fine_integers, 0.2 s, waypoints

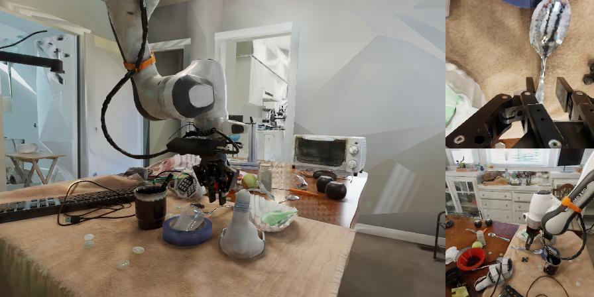R 596 87 49, 16 2 -99, -20 98 -1, 27. Camera 176 -395 244, 67 74 -9, 75 -67 3
59579,8724,4930,-2936,29641,80,2661

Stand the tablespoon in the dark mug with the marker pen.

60314,8940,2927,-2922,29645,181,2600
